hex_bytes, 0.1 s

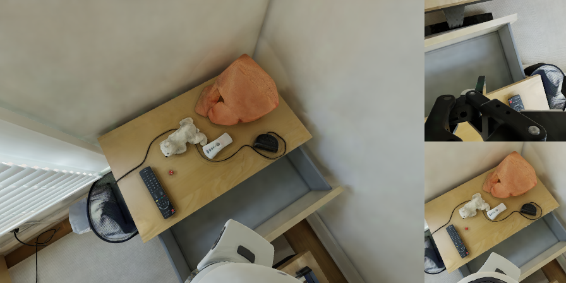R -21 396 -173, -15 94 -30, -95 -22 -21, 88. Camera 750, 0 96 27, 100 0 0

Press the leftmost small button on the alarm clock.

78578680E80F7CF82E735
